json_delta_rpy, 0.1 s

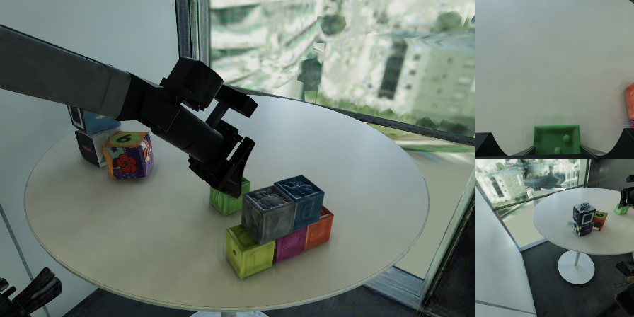R 544 -128 41, 69 -25 -68, -35 -94 0, 45. Camera 149 -409 374, 73 48 -49, 56 -83 2

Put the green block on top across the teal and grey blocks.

{"arm": {"position": {"x": -3.3, "y": -1.0, "z": 18.5}, "rotation": {"roll": 0.0, "pitch": 0.2, "yaw": -0.7}, "grip": 0.45}}
